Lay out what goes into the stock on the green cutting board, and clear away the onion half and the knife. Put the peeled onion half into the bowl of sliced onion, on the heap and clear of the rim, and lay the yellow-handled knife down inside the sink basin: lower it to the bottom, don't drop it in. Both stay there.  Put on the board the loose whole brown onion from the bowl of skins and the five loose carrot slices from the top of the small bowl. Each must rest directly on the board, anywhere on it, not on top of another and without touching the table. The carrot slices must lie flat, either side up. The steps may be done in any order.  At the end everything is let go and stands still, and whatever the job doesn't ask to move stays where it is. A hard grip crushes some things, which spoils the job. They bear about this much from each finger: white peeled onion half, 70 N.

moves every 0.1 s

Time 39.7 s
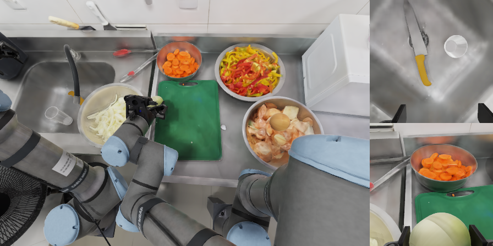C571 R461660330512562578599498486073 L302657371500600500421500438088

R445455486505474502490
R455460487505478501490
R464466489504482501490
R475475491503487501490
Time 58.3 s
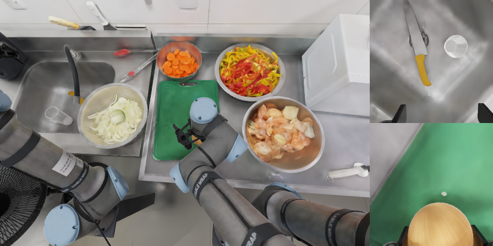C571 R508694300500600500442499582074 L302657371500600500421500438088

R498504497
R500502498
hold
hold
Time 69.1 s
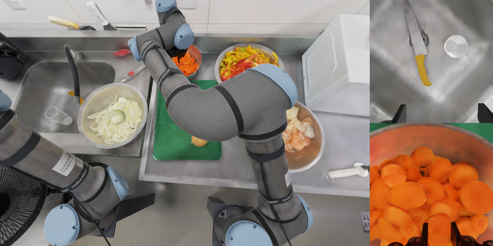C571 R479690400500600500402500481030 L302657371500600500421500438088

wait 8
R501492494
R503473477500501500490
R508450453500502500490
R514429428501504500490
R520419410501505500490
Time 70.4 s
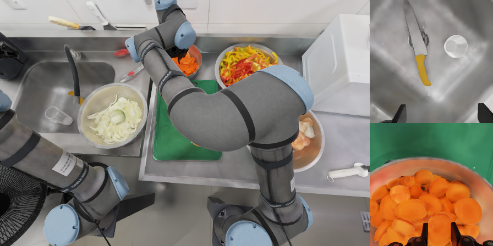C571 R480680390500600499402500483030 L302657371500600500421500438088

R517435425501504500490
R519443426500504500490
R517458440500503500490
R513471457
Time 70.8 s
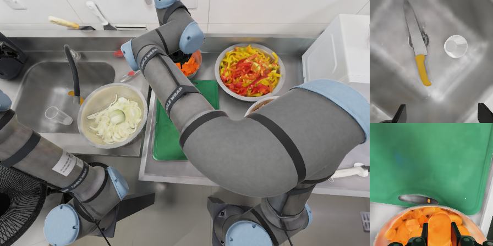C571 R485666372500600500401500486030 L302657371500600500421500438088

R508482473
R505490485
R502495493
R501497497
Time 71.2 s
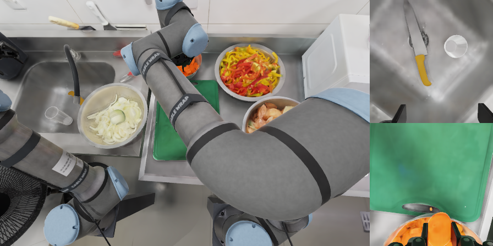C571 R486663367501600499401500487030 L302657371500600500421500438088

R500498499
hold
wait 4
R500509497
R500534488500502500490
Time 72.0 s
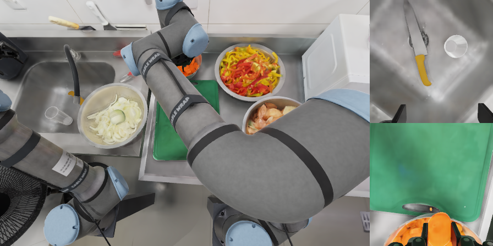C571 R486662367500600500401500487030 L302657371500600500421500438088

R503566473500503500490
R507595456500505500490
R513611441500506500490
R512590449500505500490
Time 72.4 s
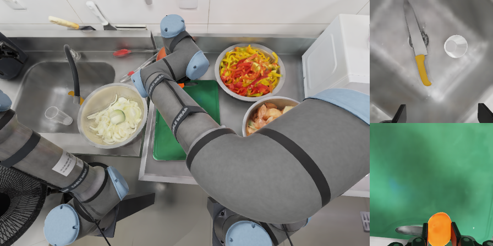C571 R487682358500600500400500490030 L302657371500600500421500438088

R515582446500504500490
R514563455500503500490
R511543467
R508527478
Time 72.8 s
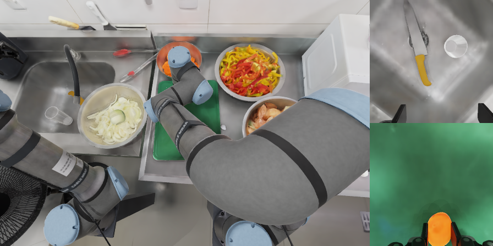C571 R491698347500600500400500493030 L302657371500600500421500438088

R505515488
R502507494
R501503497
R500502498
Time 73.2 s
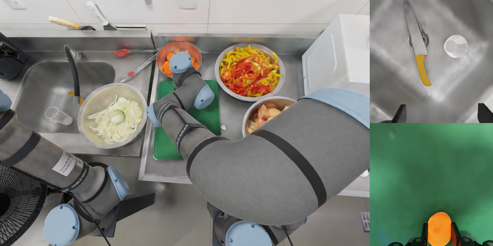C571 R491701345500600500400500494030 L302657371500600500421500438088

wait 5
R500500501
R500501501
R500502501
R500503501
R500503501500500500524
